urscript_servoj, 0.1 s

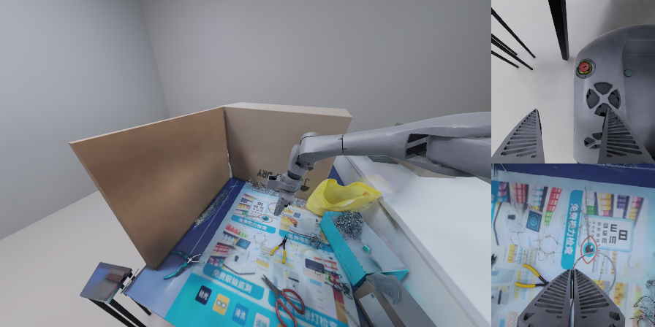R joints 49 -43 -114 -99 54 -54 38, 525 -135 113, 4 17 -98, 97 -23 0, 2. L joints 106 3 -5 -97 -2 26 -5, 30 278 -290, 26 0 -97, 1 -100 1, 119. Base. Camera 47 23 667, 87 0 -49, 0 -100 1
servoj([0.8584, -0.7494, -1.9861, -1.7341, 0.9488, -0.9429, 0.6601]) # right
rq_move(250) # right
servoj([1.8503, 0.0552, -0.0878, -1.6919, -0.0386, 0.4549, -0.0883]) # left
rq_move(2) # left
set_base([0.000, 0.000, 0.0000])

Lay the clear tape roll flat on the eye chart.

servoj([0.8340, -0.6830, -1.9944, -1.6306, 0.9488, -0.9196, 0.6843]) # right
rq_move(255) # right
set_base([0.000, 0.000, -0.0001])
